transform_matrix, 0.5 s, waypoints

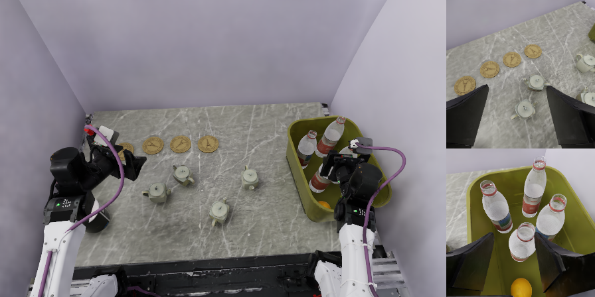R 303 -389 246, 96 -15 -22, -16 -99 0, 59. L 323 238 312, 84 -48 -24, -50 -87 2, 85. Camera -124 -5 955, 57 -4 -82, -6 -100 0
right matrix: 0.220 -0.159 0.962 0.303 -0.037 -0.987 -0.155 -0.389 0.975 -0.001 -0.223 0.246; gripper: 0.059
left matrix: 0.215 -0.495 0.842 0.323 -0.103 -0.869 -0.485 0.238 0.971 0.018 -0.237 0.312; gripper: 0.085

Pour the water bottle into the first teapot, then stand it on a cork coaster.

right matrix: 0.226 -0.214 0.950 0.317 -0.057 -0.977 -0.207 -0.407 0.972 -0.007 -0.233 0.227; gripper: 0.060
left matrix: 0.214 -0.495 0.842 0.323 -0.102 -0.869 -0.485 0.238 0.971 0.018 -0.237 0.312
